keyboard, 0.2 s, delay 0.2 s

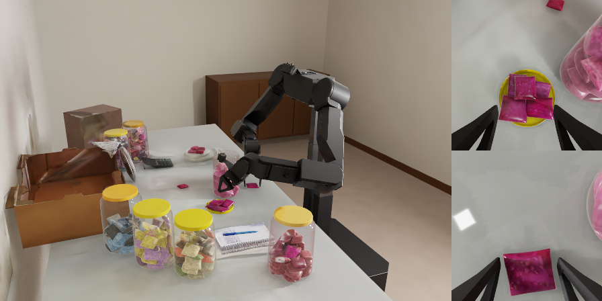R 124 794 1719, 0 89 -46, -100 1 1, 65. L -4 707 1506, -55 77 32, 51 1 86, 63. Camera 809, 0 34 94, 100 0 0

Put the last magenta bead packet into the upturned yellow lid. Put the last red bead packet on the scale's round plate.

R> a18 r27 w29 k3 e4 z2 L> d48 f4 w26 i1 q5 z10
